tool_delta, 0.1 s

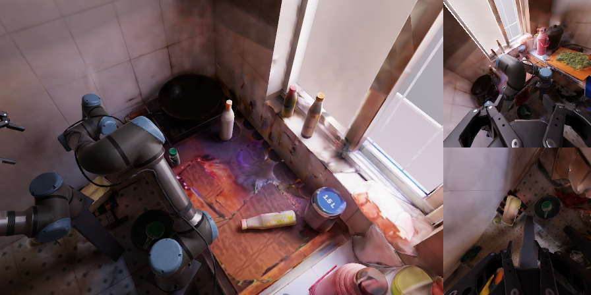R -633 1240 823, -24 94 -24, 95 17 -26, 50. L -528 657 458, 71 68 17, -1 25 -97, 88. Camera 1291, 0 82 57, 100 0 0

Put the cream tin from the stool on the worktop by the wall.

R503493516501499501499 L500500500
